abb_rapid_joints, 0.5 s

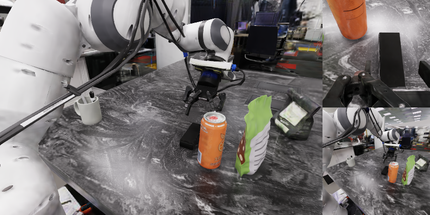R joints 0 31 -5 -79 -8 68 -19, 502 -87 74, -70 -13 -71, -20 98 1, 75. Camera 15 -350 397, 66 59 -47, 65 -76 -3
MoveAbsJ [-0.2,31.4,-5.1,-78.6,-8.3,67.6,-19.1], vmax, fine, tool0;
g_MoveTo 74.7;

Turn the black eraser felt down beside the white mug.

MoveAbsJ [0.5,32.0,-5.7,-78.3,-8.3,67.4,-18.7], vmax, fine, tool0;
g_MoveTo 75.3;
